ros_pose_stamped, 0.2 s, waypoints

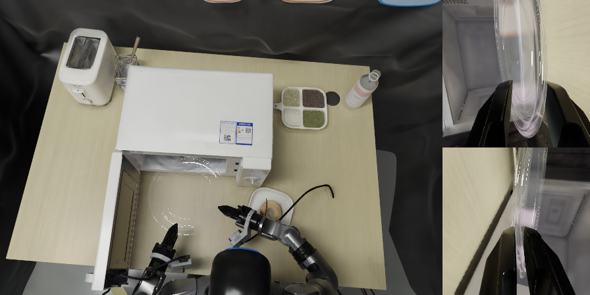R 233 53 99, 30 90 -32, 7 31 95, 6. L 162 186 105, 92 -26 -29, -28 8 -96, 25. Camera 76 56 1138, 32 1 -95, 8 -100 1
right_pose: {position: {x: 0.2334, y: 0.0527, z: 0.0992}, orientation: {x: 0.118, y: 0.803, z: 0.575, w: 0.104}}
right_gripper: {position: 0.0058}
left_pose: {position: {x: 0.1621, y: 0.1858, z: 0.1046}, orientation: {x: -0.486, y: 0.640, z: -0.475, w: 0.358}}
left_gripper: {position: 0.0254}

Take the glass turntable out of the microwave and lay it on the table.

right_pose: {position: {x: 0.2350, y: 0.0539, z: 0.1041}, orientation: {x: 0.116, y: 0.796, z: 0.585, w: 0.105}}
right_gripper: {position: 0.0000}
left_pose: {position: {x: 0.1580, y: 0.1869, z: 0.1018}, orientation: {x: -0.489, y: 0.647, z: -0.466, w: 0.354}}
left_gripper: {position: 0.0256}
